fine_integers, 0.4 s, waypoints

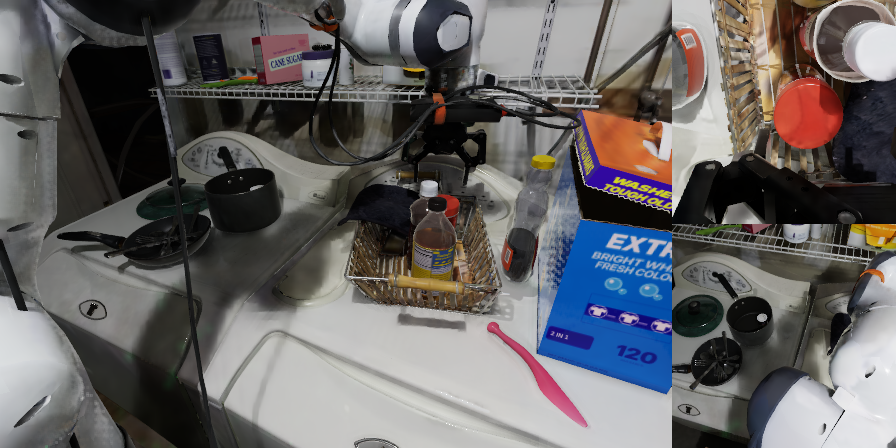R 634 -222 167, 0 0 -100, -25 97 0, 85. Camera -18 -371 463, 74 45 -51, 49 -87 -6
63412,-22189,16700,-4007,31122,26,8480

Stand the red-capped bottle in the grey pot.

63743,-23336,11013,-4070,31103,-59,8440
